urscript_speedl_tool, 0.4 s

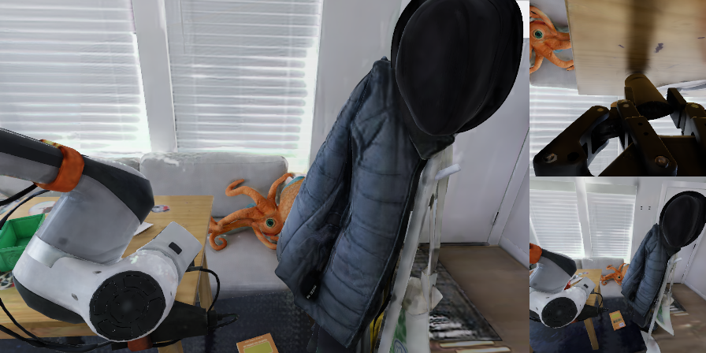R -207 426 517, -22 52 83, -97 -2 -25, 36. Camera 482, 1 40 92, 100 -2 0

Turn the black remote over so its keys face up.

speedl(in_tool([0.039, 0.001, 0.014, 0.01, 0.09, 0.00]), a=5)
rq_move(255)
